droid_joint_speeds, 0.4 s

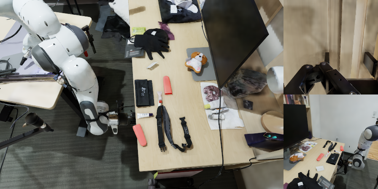R joints -38 85 -2 -85 129 100 -81, 607 -254 -112, 97 21 -10, 10 2 99, 60. Camera 638 -613 919, -8 44 -89, 98 18 0

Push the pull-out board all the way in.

[-0.04, -0.06, -0.02, -0.12, -0.02, -0.08, -0.04, 0.65]
